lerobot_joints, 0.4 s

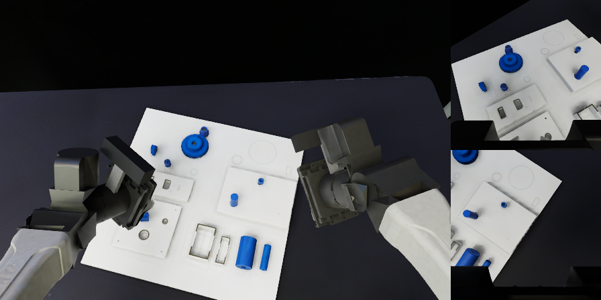R joints 15 72 59 -53 0 0, 244 -187 137, 40 10 -91, 26 -97 0, 28. L joints -10 79 42 -10 27 27, 317 136 87, 53 -55 -65, -73 -68 -1, 28. Camera 2 10 820, 49 -5 -87, -9 -100 0
{"right_j1.pos": 14.5, "right_j2.pos": 71.9, "right_j3.pos": 58.9, "right_j4.pos": -52.5, "right_j5.pos": 0.0, "right_j6.pos": -0.2, "right_grip.pos": 38, "left_j1.pos": -9.8, "left_j2.pos": 78.7, "left_j3.pos": 42.3, "left_j4.pos": -10.4, "left_j5.pos": 26.6, "left_j6.pos": 26.5, "left_grip.pos": 38}

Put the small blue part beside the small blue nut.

{"right_j1.pos": 14.5, "right_j2.pos": 71.9, "right_j3.pos": 58.9, "right_j4.pos": -52.5, "right_j5.pos": 0.0, "right_j6.pos": -0.2, "right_grip.pos": 37, "left_j1.pos": -21.5, "left_j2.pos": 78.3, "left_j3.pos": 43.5, "left_j4.pos": -15.3, "left_j5.pos": -9.2, "left_j6.pos": -18.2, "left_grip.pos": 49}
